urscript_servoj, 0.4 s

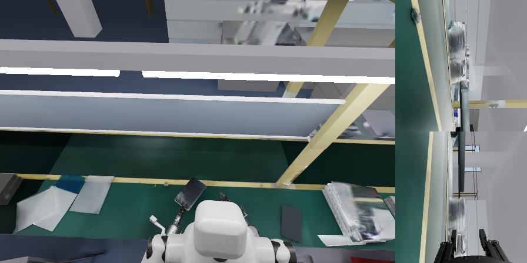R joints -41 11 -7 -113 -95 -22 -20, 326 -61 112, 82 57 0, 0 0 100, 36. L joints 58 20 4 -118 -95 7 -31, 269 160 104, 93 -37 -3, 3 1 100, 12. Camera -80 79 1245, 63 2 -78, 4 -100 0
servoj([-0.7086, 0.1935, -0.1192, -1.9771, -1.6558, -0.3914, -0.3477]) # right
rq_move(125) # right
servoj([1.0149, 0.3430, 0.0640, -2.0599, -1.6634, 0.1146, -0.5440]) # left
rq_move(212) # left

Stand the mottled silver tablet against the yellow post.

servoj([-0.7084, 0.1950, -0.1193, -1.9771, -1.6549, -0.3914, -0.3476]) # right
rq_move(126) # right
servoj([0.8533, 0.3718, 0.1243, -2.0408, -1.6515, 0.1818, -0.4394]) # left
rq_move(255) # left
